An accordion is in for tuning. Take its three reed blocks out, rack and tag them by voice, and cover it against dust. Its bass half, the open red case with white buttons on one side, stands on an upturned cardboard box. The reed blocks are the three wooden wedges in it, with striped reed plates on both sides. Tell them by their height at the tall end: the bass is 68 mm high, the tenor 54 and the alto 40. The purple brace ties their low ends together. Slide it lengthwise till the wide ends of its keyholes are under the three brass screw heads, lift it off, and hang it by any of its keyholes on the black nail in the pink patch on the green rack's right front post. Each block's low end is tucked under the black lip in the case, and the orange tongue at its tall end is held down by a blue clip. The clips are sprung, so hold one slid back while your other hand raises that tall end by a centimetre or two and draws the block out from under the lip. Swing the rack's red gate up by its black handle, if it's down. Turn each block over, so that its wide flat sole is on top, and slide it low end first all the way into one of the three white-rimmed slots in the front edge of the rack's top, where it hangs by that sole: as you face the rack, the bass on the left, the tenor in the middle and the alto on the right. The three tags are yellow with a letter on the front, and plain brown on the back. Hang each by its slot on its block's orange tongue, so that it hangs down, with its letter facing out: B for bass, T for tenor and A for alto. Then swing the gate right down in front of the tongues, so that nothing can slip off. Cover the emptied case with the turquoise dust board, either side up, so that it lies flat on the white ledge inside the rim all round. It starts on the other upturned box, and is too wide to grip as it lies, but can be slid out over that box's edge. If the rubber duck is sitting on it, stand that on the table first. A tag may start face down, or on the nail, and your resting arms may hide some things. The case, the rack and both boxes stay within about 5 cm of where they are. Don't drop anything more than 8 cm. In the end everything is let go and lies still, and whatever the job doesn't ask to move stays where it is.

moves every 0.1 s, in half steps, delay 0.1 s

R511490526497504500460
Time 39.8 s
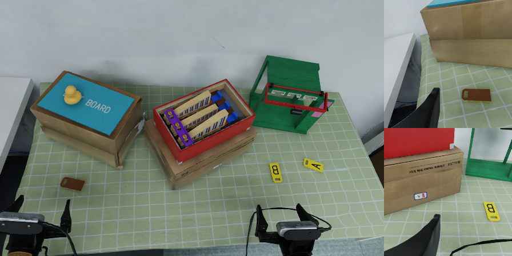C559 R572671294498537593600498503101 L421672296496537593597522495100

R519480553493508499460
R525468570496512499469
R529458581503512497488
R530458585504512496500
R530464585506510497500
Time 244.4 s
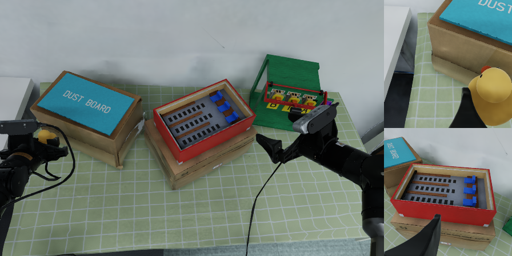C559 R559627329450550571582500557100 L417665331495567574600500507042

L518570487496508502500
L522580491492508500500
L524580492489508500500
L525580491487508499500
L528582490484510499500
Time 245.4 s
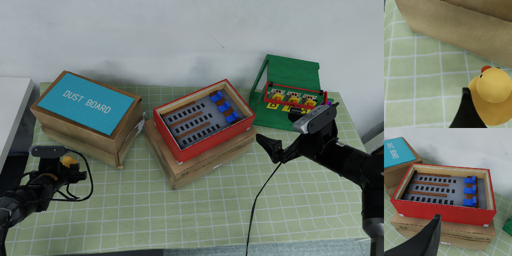C559 R559627329450550571582500557100 L423695327500577564600500500042

L511534497
L508532497
L508530497
L508526497
L507522495
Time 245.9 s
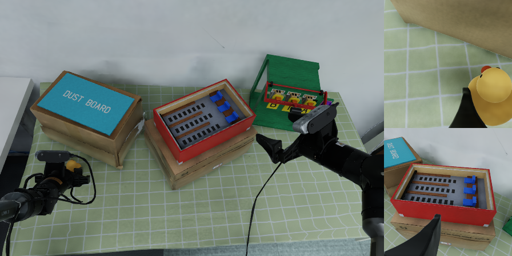C559 R559627329450550571582500557100 L424701327501577564600500498042

L507522495
L507522495
L507522495
L505516494
L505510494
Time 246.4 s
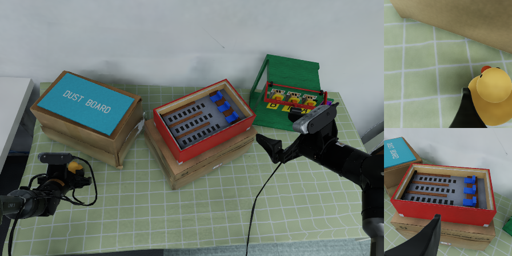C559 R559627329450550571582500557100 L424704328501577564600500498042

L507506493
L507506493
L507506493
L505506494
L504504496
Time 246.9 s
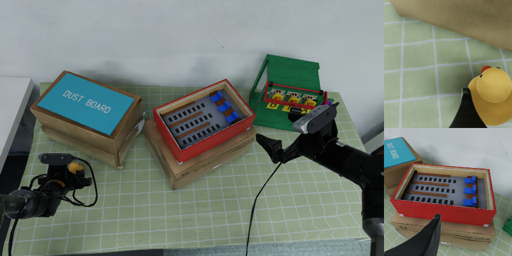C559 R559627329450550571582500557100 L424705327502577564600500498042

L503502497
L504502498
hold
hold
hold
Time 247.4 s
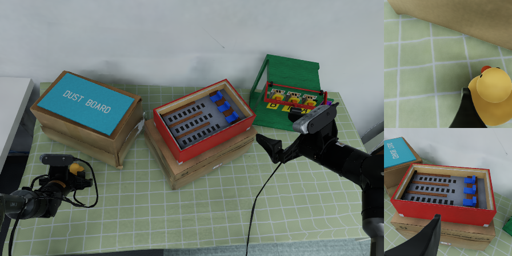C559 R559627329450550571582500557100 L424705327502577563600500497042

hold
L500506500
L500512500
L500512500
L500512500
L500514500
